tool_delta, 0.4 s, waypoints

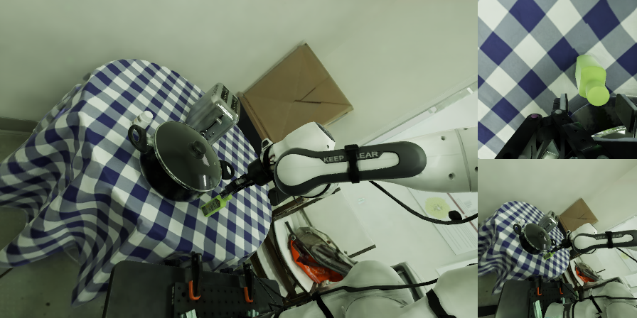R 379 403 478, 3 100 3, -72 4 -69, 55. Camera 516, 48 45 76, 68 -73 0

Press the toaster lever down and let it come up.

R415456431502488537475
